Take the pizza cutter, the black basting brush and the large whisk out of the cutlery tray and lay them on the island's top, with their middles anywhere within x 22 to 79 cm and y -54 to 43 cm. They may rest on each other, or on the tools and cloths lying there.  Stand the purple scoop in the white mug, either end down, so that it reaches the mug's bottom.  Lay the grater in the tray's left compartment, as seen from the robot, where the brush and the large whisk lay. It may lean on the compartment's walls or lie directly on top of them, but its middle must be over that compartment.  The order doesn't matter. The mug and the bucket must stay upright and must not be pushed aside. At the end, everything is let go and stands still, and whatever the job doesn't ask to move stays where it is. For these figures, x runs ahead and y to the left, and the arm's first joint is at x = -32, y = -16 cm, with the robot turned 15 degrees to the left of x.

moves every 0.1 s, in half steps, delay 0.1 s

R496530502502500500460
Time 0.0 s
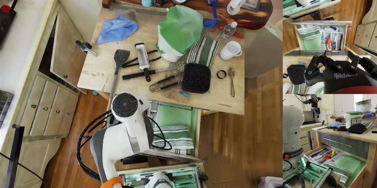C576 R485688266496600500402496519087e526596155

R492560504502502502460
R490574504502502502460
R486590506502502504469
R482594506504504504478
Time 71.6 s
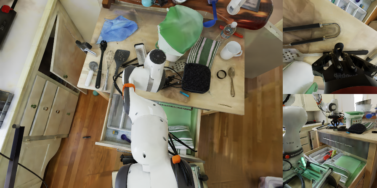C576 R508725333492599513402495479028e509614214

R500454494
R498424490
R498400486
R500400486
R502408488
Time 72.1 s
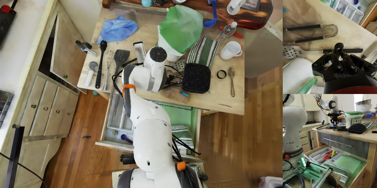C576 R508717331491599513403494478028e511611211

R506440492
R506466496
R508488500498504496490
R508496502498504494490
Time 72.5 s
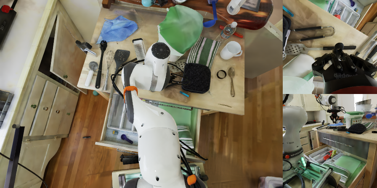C576 R507708330490599513403493478028e514608207

R508498504498504494490
R508496504498504494490
R506496506
R504496506
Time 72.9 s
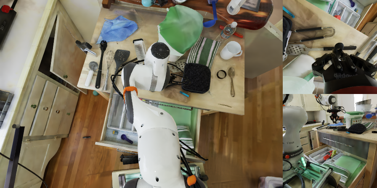C576 R508708329491599512403494479028e514607206

R502498508
R502498508
R502500508
R502502508
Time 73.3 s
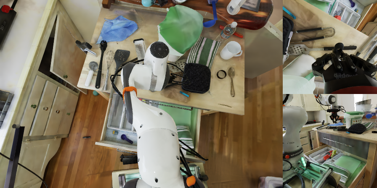C576 R508707329492599512402495479028e513607206

R500504506
R500504504
hold
hold
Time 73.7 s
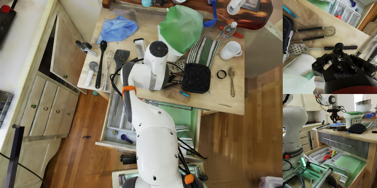C576 R508707330493599512402495479028e513608207

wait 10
R498498498
R496498498
R479498474
R459496451
R447496435
R440496419498498500490
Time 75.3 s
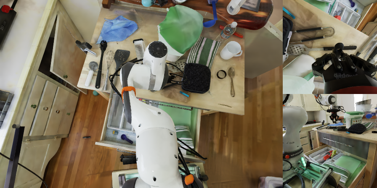C576 R506707329492599512402495480028e513607206

R436496413
R440498411
R440498411502498498490
R440500409
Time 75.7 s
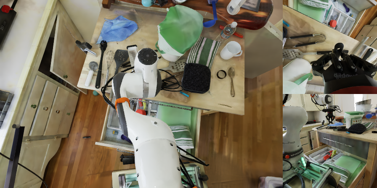C576 R497706318493599509402494480028e515604199

R440500411
R440500411502498500490
R440500411
R442500413
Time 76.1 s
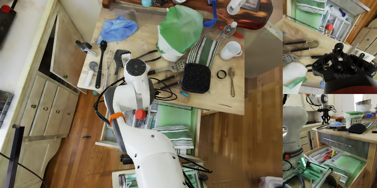C576 R488706307493600507402495479028e519600192

R440500413504496500490
R438502413
R440502415504496500490
R440502413
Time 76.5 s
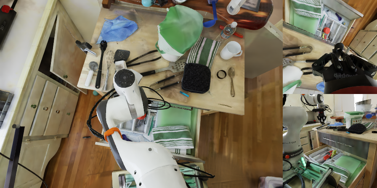C576 R479705295494600506402495479028e522598186

R440502413502498500490
R442502415
R440502415
R442502415
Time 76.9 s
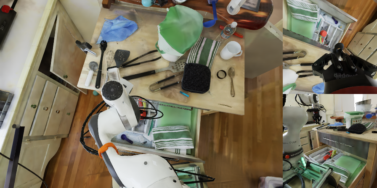C576 R469705284494600505402495478028e525597181

R444502417502498500490
R442502415
R444502415502496500490
R446504415
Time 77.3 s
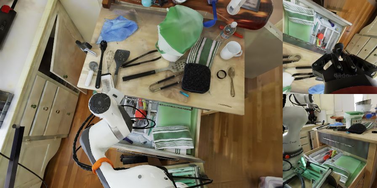C576 R460704273493600504403494478028e527596178

R446504415500496498490
R446506413
R448506415
R450518415500498498490
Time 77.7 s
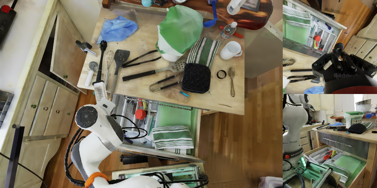C576 R450704261493600503403494477028e528596175

R454530415498500498490
R458540419
R468560431498502500490
R473580445498504502490
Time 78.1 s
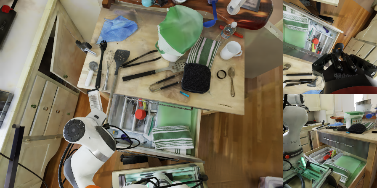C576 R443707250495600502403496477028e527596174

R479592456498506502490
R489604470498508502490
R494610478498508502490
R498610484498508502490
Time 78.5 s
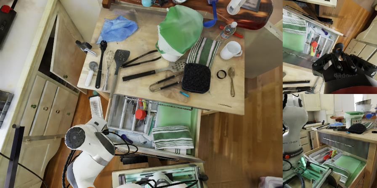C576 R441718245496600501402496480028e524596175

R500612488498508502490
R502612490500508502490
R504610494500508502490
R508610494500508502490
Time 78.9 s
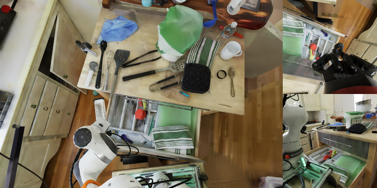C576 R442732243496600500401496484028e516597180

R510612494498506502490
R510610494498506502490
R510610496500504502490
R510612498500504502490
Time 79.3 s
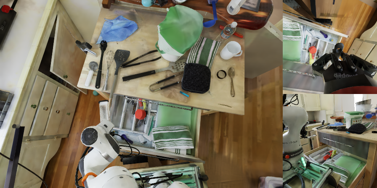C576 R444747242496600498401496489028e507601185

R512610500500504502490
R512612502500504502490
R510612506500506500490
R506610510502506500490
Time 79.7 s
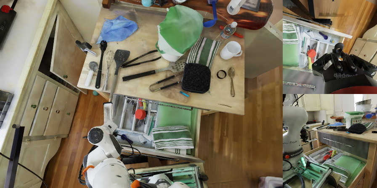C576 R446761242495600497400495493028e498606192

R500610516502508502490
R496612518502510502490
R496612520502510502490
R493612524502510500490
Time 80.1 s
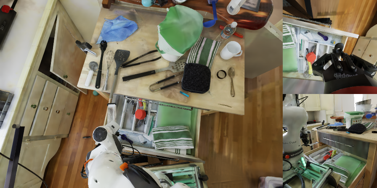C576 R446775243495600497400495499028e489614201

R491614524502512502490
R489612526504512502490
R489610532504514502490
R491610540504514500490
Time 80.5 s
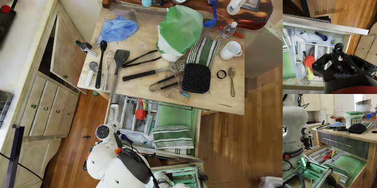C576 R446789245495600497400496506028e483625209

R491604544506514500490
R493592560508514500490
R496580574510514500490
R500568584512512500490
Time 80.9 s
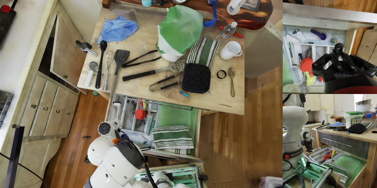C576 R444802251496600498401496512028e478637216

R504560594512510500490
R506556598514508500490
R506552596514506498490
R506566576512504498490
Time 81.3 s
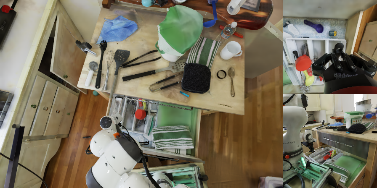C576 R444809264495600503402495518028e476646221

R505574554508502498490
R503580534506502498490
R503574526506500498490
R504562522506500498490
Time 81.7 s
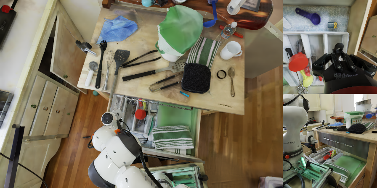C576 R445817272496600505402495520028e475654224

R504552518506500498490
R504542514506500498490
R506536512506498498490
R506532508506498498490
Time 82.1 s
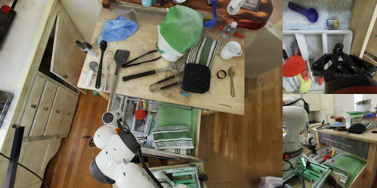C576 R444823273496600505402495520028e474661225

R508532508506498498490
R508530508506498498490
R508530508506498500490
R508524506506498500490
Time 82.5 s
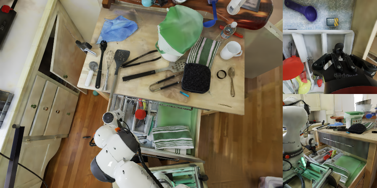C576 R444826273496600505402495520028e474664225

R508518506506498500490
R508514506
R506510504
R506508504
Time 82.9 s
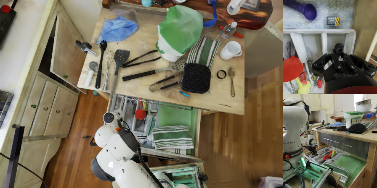C576 R445828274496600506402495520028e474666226

R504508502
R504506500
R502504500
hold
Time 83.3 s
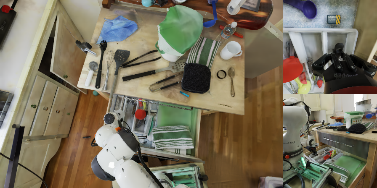C576 R445829274496600508402495520028e474667226

hold
hold
hold
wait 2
R502498498500500498515
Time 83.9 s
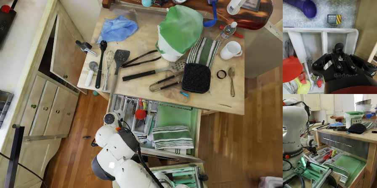C576 R445829274496600508402494519028e474667226

R502498498500500498515
R502498498500500498515
R502498498500500498507
hold
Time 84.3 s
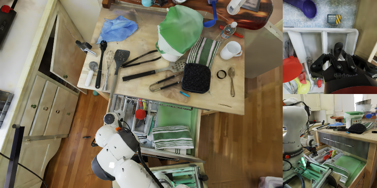C576 R445829274496600508402494519043e474667226

hold
hold
hold
hold
hold
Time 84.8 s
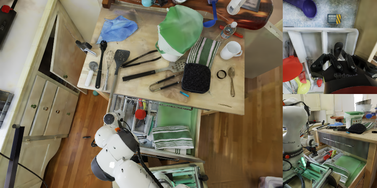C576 R445829274496600509402495519042e473667225

hold
R506474496
R510450492
R514410486
R520376478
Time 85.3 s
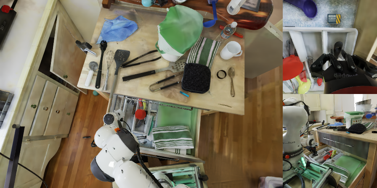C576 R445827275497600509402495519042e473664225

R527364463496488498511
R535362445492476498511
R540394431490462496507
R542426427490452494500
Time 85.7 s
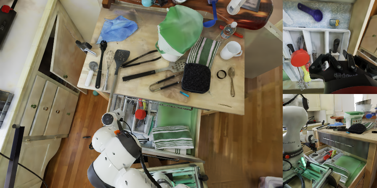C576 R447811272497600509401495514053e476650222

R540454427490448494500
R538472431490446496500
R531478435490448496500
R527480441490448498500
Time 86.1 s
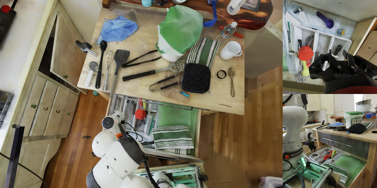C576 R452804263500600504400500491053e479641220

R519478452492456500500
R513478460494464500500
R507482474496434502500
R502484484496402502500
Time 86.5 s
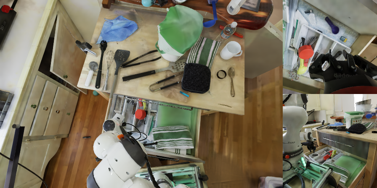C576 R456803256502600501405502470053e480638219

R500486492496378504500
R500488498496368504500
R500490500496364504500
R498490500496362504500
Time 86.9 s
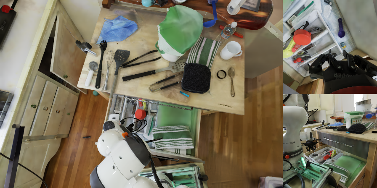C576 R456803255502600501437502422053e484637221

R494490500496362504500
R490490502496360504500
R488490506498360504500
R486490510498360504500
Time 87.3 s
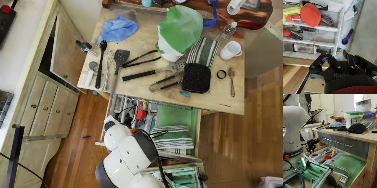C576 R457803254502600500502500400053e489637225

R486490510498360504500
R484492510498360504500
R484492512498360504500
R482494512498360504500
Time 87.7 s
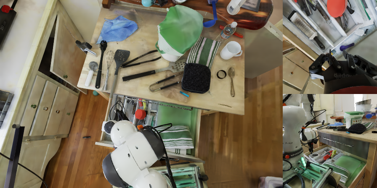C576 R458802253502600500566499425053e494637228

R482496512498358506500
R480498512498358506500
R480508502490392506500
R478518492486426504500
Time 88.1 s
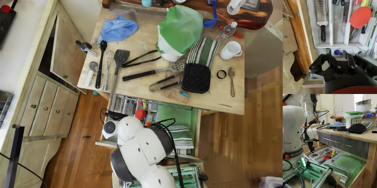C576 R459801254503600501599497484053e501637232

R476530477478448500500
R475540467472454497500
R473544461466458495500
R471544461466462497500
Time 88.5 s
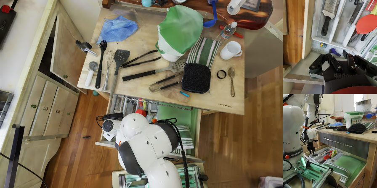C576 R460804250510599493599491514053e506640236

R469536473470470501500
R470532477474474503500
R470526481476478503500
R470522481478482504500
